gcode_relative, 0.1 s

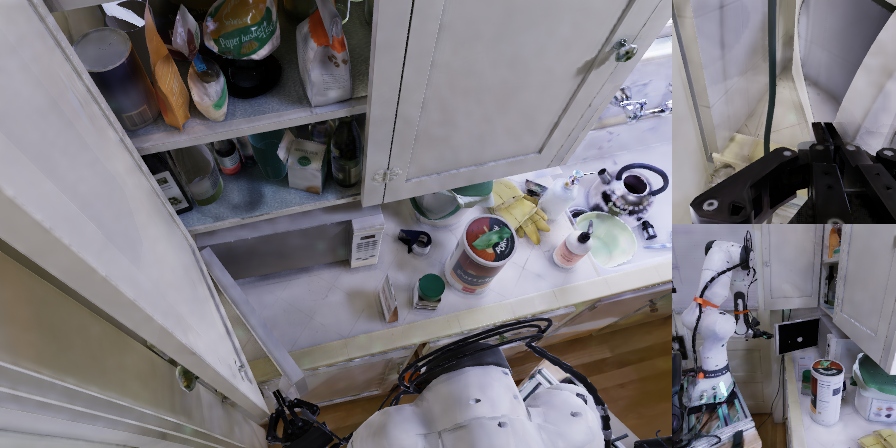R 431 298 147, 94 -13 -30, -13 -99 2, 1. Camera 223 304 1314, 35 -29 -89, -64 -77 0

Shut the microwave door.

G91 G1 X0.2 Y-13.6 Z0.0 A0.0 B-0.1 C-0.6 S0.7
